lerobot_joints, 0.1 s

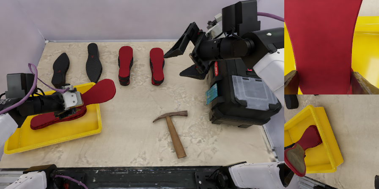R joints 13 86 88 -50 -29 47, 339 -121 292, 46 60 -65, -18 -65 -74, 90. L joints 5 64 43 -37 41 75, 276 244 139, 45 -61 -65, -89 -27 -36, 49. Camera 0 -7 694, 49 -1 -87, -1 -100 0
{"right_j1.pos": 12.6, "right_j2.pos": 85.8, "right_j3.pos": 88.2, "right_j4.pos": -49.8, "right_j5.pos": -29.0, "right_j6.pos": 46.9, "right_grip.pos": 100, "left_j1.pos": 5.2, "left_j2.pos": 63.8, "left_j3.pos": 43.1, "left_j4.pos": -36.8, "left_j5.pos": 40.6, "left_j6.pos": 74.9, "left_grip.pos": 54}

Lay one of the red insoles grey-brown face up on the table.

{"right_j1.pos": 13.5, "right_j2.pos": 91.4, "right_j3.pos": 92.3, "right_j4.pos": -53.6, "right_j5.pos": -36.5, "right_j6.pos": 50.4, "right_grip.pos": 100, "left_j1.pos": 0.3, "left_j2.pos": 60.1, "left_j3.pos": 37.9, "left_j4.pos": -17.8, "left_j5.pos": 46.5, "left_j6.pos": 64.5, "left_grip.pos": 10}
